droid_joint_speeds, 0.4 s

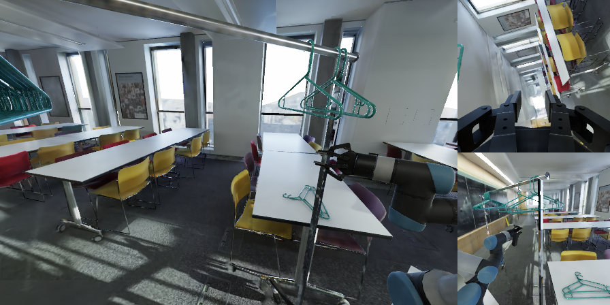R joints -213 -121 149 -204 -36 102, 416 129 483, 93 37 -3, -12 22 -97, 30. Camera 25 695 681, 86 -42 -29, -43 -90 1

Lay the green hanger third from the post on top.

[0.26, 0.54, -0.19, -1.51, -0.30, 1.03, 0.65]
